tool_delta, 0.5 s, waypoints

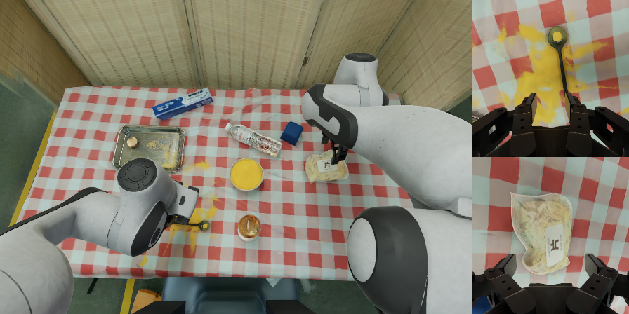R 305 773 322, 5 94 -34, 11 -34 -93, 85. L -183 765 132, -1 100 -2, -27 -2 -96, 36. Camera 865, 0 93 37, 100 0 0

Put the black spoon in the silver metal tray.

R502499499500500500499 L543519511502501481501
